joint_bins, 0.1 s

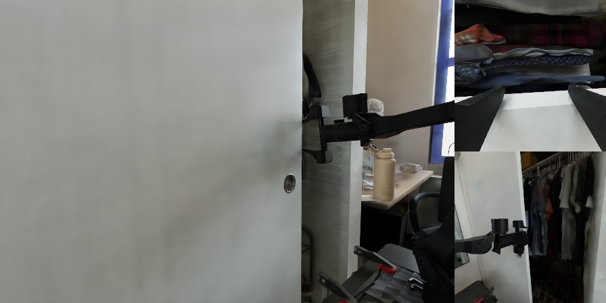R joints -23 69 58 4 -24 88, 396 -92 341, 99 1 -11, -11 0 -99, 85. Camera -61 588 380, 79 -60 -11, -61 -80 -3

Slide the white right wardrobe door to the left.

131 126 127 128 129 127 252
